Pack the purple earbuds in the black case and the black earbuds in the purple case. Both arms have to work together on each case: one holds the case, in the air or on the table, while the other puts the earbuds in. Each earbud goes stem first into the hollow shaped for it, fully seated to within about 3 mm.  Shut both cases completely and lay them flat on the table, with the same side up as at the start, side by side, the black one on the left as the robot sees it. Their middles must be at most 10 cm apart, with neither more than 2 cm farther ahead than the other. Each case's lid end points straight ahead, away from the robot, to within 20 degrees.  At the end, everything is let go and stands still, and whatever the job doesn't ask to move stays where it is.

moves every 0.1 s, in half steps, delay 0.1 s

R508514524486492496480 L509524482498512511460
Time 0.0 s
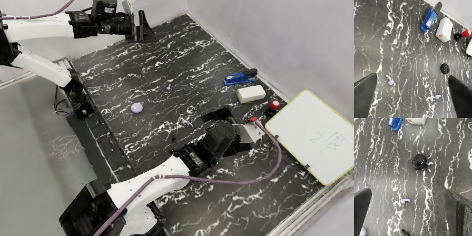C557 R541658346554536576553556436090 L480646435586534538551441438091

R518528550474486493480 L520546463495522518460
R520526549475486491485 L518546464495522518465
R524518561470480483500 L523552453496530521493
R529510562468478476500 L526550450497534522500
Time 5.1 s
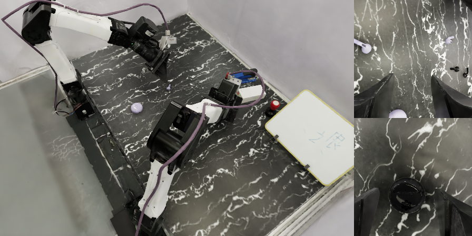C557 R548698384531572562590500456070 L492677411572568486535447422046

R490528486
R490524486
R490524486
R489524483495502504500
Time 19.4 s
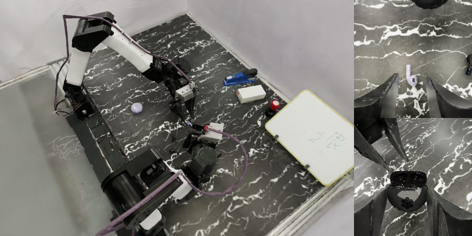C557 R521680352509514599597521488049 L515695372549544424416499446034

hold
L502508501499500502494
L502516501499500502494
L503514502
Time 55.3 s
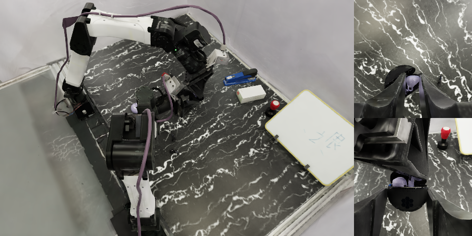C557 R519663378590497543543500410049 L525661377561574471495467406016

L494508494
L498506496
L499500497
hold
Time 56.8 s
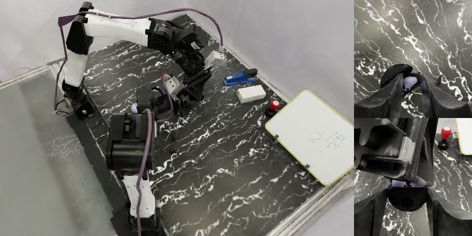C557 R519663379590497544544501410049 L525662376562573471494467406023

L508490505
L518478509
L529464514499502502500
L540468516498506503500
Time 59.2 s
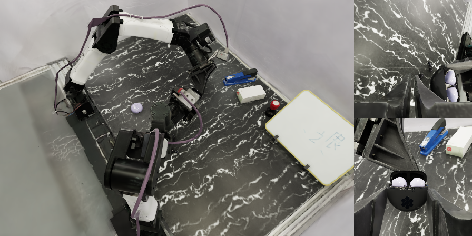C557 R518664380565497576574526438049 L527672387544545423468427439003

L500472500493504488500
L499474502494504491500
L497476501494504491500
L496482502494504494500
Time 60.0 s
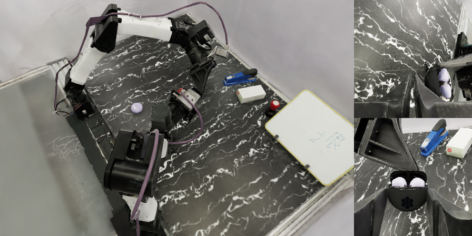C557 R518663380564497576574526438049 L528668387545541420463427442003

hold
hold
hold
hold
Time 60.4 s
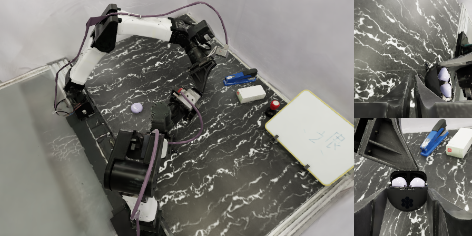C557 R518663380564497576574526438049 L528668387545541420462428442003

hold
L491506496
L481508492
L477504487
L480492482
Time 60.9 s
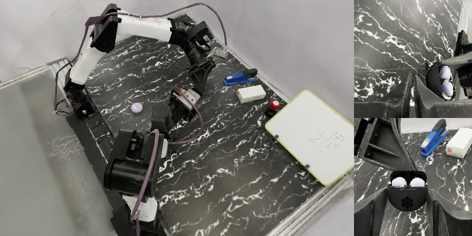C557 R518663380564497576574526438049 L526670386544541420464427442003

L491476480
L496470476
L496472476
L496476476
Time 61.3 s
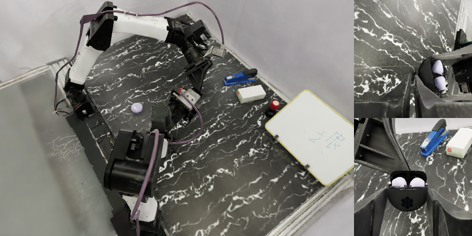C557 R518663380564497576574526438049 L524667386545541420462428442003

L496476473
L496472469
L500470471
L502466475
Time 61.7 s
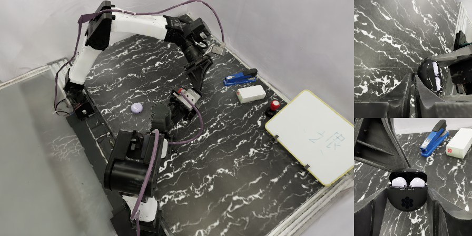C557 R518663380564497576574526438049 L524666385545541421462428441003

L509466487
L512470493
L511482498
L510500499499498509500
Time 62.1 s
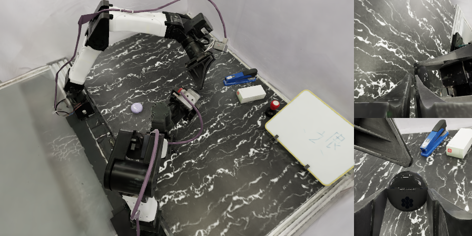C557 R518663380564497576574526438049 L526659384546540421460430441003

L511514502498498511500
L512522503498498511500
L517528506497498512500
L513532506498498513500
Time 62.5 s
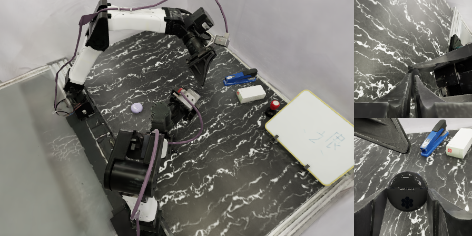C557 R518663380564497576574526438049 L527655385547539421459430441003

L511532505497498512500
L505532503498498511500
L505530503498498511500
L507530504499498509500
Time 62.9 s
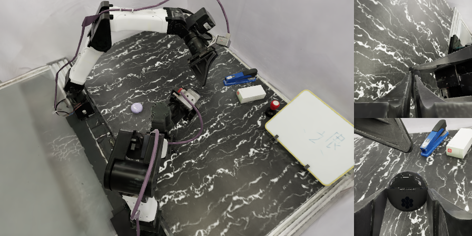C557 R518663380564497576574526438049 L527656385546540421460430441003

L507530504499498509500
L507528504499498509500
L505520503498498506500
L503506502
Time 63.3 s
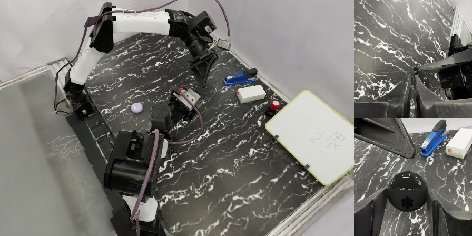C557 R518663380564497576574526438049 L528659385545541420462428442003

hold
L500494500
L500494500
L502494501
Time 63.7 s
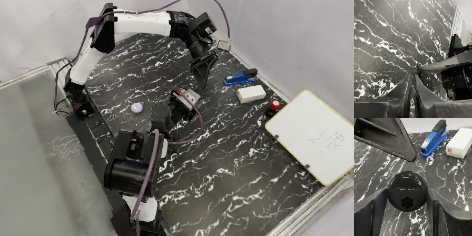C557 R518663380564497576574526438049 L528660385545541421464427442003

L502496501
L500496500
L500496500
L502496501
L500496500
hold
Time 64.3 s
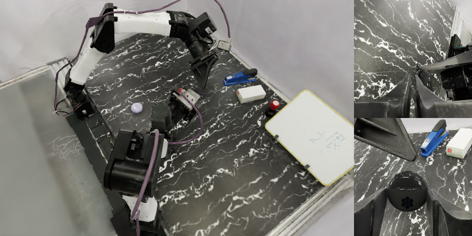C557 R518663380564497576574526438049 L528660385545541421464427442003

hold
hold
L513488516
L530478531
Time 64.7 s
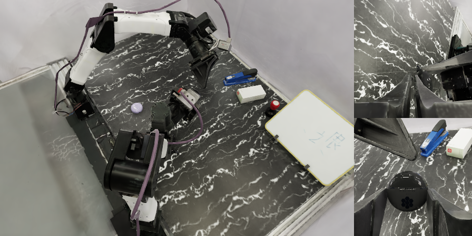C557 R518663380564497576574526438049 L528660385545541421463427442003

R508530510485500509490 L524476551497500505540
R515558517472500517490 L503500562491502513540
R521570526462500525490 L472530551486502525540
R528564530459502530490 L459536533484504525529
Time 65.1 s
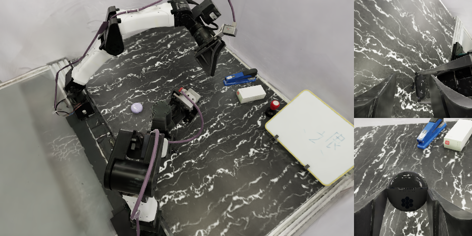C557 R518668380565505576574522436049 L534652394550538422461430440043

R522554524458504535490 L459526516484506521525
R517554514454506537490 L461518508484506513513
R509554501453508539490 L465508510485504509500
R503554492452512538490 L466504519483502508500
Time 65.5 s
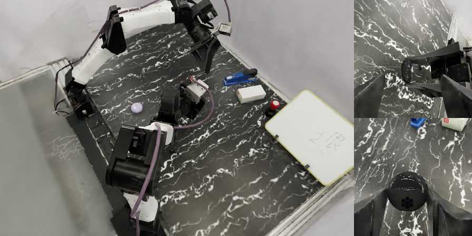C557 R522674384563528572570519431049 L530656399547539421469423444070

R495550482450514537490 L473482523487502498500
R492544476448516535490 L474464521487502491500
R486542467448518535490 L471462515486504493500
R478540460448520533490 L470466509486504493500
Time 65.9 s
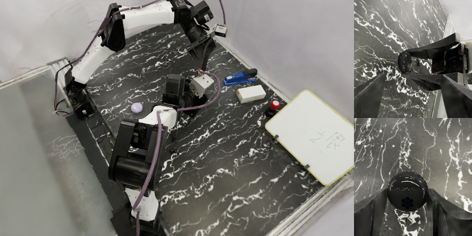C557 R521680384560553560565512425049 L527658405548536420474419448070

R472558455451518528490 L474466507486504493500
R469570456457516522490 L473470504486504496500
R475562462469512515490 L480468501489504495500
R483552475480510509490 L485470497492504495500
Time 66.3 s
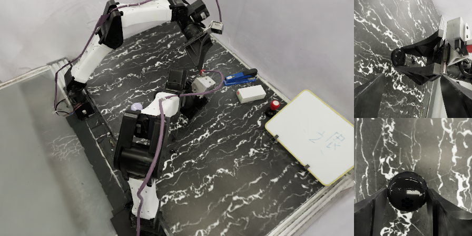C557 R519688379555572542559502419049 L525657407549532419475416452070

R493532493493508503490 L487474491494506494500
R501524503502508501490 L486476488496506495500
R501518506503506499490 L488476490496506495500
R501520506506506499490 L488476490496504495500
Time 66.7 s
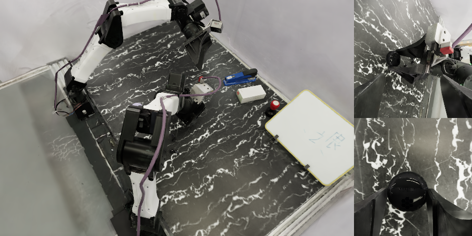C557 R517695377553577536558497419049 L524656408549531418474416453070

R499518504506506499490 L489478491496504495500
R499520504506506499490 L491480492
R501520506506506499490 L494488494
R501518506506506499490 L497502498
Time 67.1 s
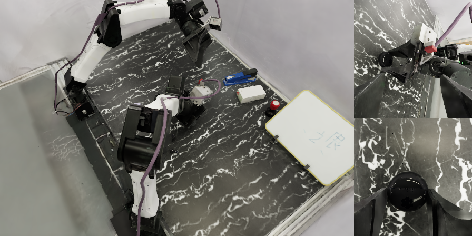C557 R517698376553577535558498418049 L523652407548528417471416455070

R501518506506506499490 L500512500
R503512507506506499490 L500514500
R500506507506506499490 L500512500
R501502506504506498490 L502512501
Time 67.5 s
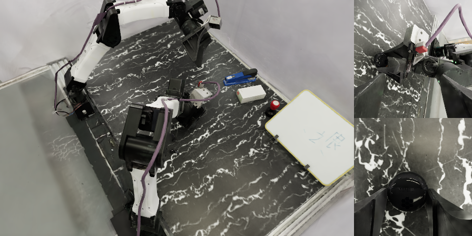C557 R517700376553577536558498418049 L523652407548527417470416455070

R501500506504506498490 L502510501
R501500506504506498490 L502508501
R501500506504506498490 L502508501
R502500504504504498490 L502508501
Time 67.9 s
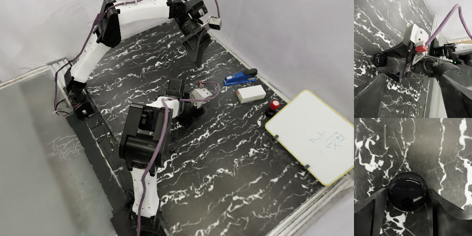C557 R517701377553577536557498418049 L523652407548527417470416455070

R503498502 L502508501
R504498501 L502506501
R504498498 L502506501
R502500497 L502506501
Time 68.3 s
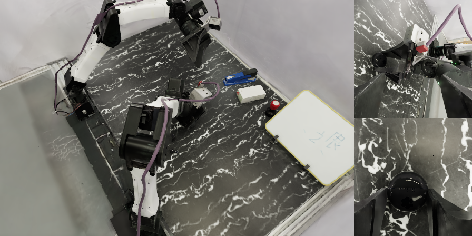C557 R517700378554576536556500417049 L523652407548527417471416455070

L502506501
L502506501
L502504501
L503504499
L503504502
L502504501
L502504501
L503504499
L502502501
L502502501
L502502501
L502504501
L502502501
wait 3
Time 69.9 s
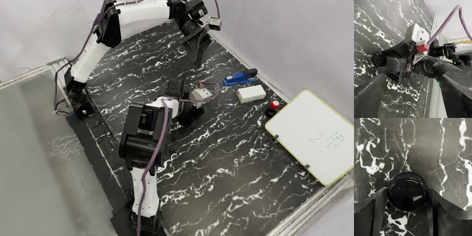C557 R517701377555576536556499417049 L523653407548528417471415455070

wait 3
R500502500
R500506500
R498506499500500500517
R500504500500500500517
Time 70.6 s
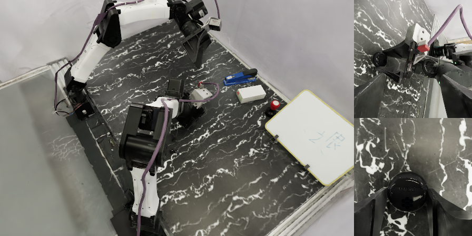C557 R517701377555576536556499417049 L523653407548528417471415455070

R501502503500500500517
hold
hold
hold
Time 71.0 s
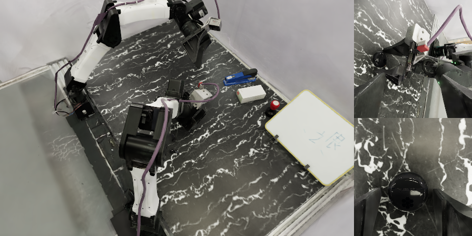C557 R517701377555576535556499417066 L523653407548528417471415455070

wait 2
R501500503
R501480503
R501458503
R501430503
R501402503
R498404499
R471410498499486502500 L501506510502498501475
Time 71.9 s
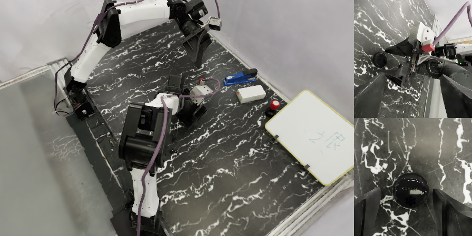C557 R517696378555576535556498417066 L523653407548528417471415455070

R441428492492472505500 L500514519502494501475
R440452490490472505500 L500514519502494501482
R429458495491462506500 L496522524501494503500
R430458497491458506500 L492520523502492504500
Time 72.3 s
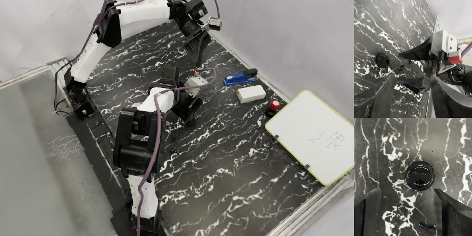C557 R511688379551577539563497422066 L523654408549528418471416454045

R428460501494450506500 L489520517503494502500
R422462506494444506500 L483522511503494502500
R424466510498442506500 L482508502506494499500
R427474512498440506500 L479494496508494495500
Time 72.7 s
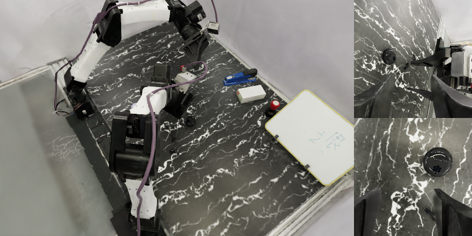C557 R502686380541580545578496437066 L522661410550530419476415454045

R430480516499440504500 L479478489508496491500
R429482521502440504500 L479470484509496489500
R429482525504438505500 L479474477509498489500
R429484528507438504500 L478484471509498494500
